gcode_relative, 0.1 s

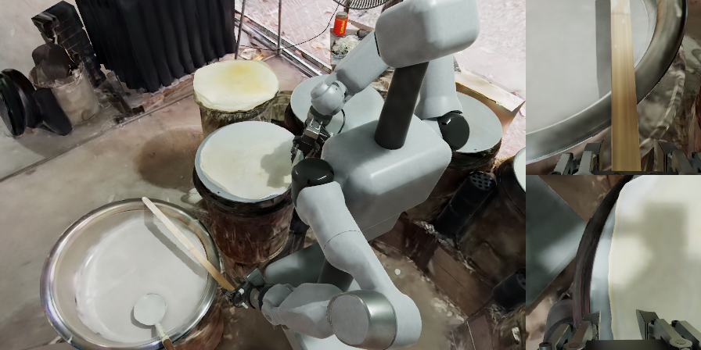R 273 66 827, 6 23 -97, 71 68 20, 32. L 40 440 665, 65 28 -70, 33 -94 -6, 45. Camera -415 549 1785, 57 -29 -77, -44 -90 1

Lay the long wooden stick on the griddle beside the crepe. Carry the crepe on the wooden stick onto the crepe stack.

T1 G91 G1 X0.4 Y0.0 Z-0.8 A0.0 B0.0 C0.0 S32.3
T2 G91 G1 X-0.1 Y-0.2 Z-1.9 A0.0 B0.0 C0.0 S43.8
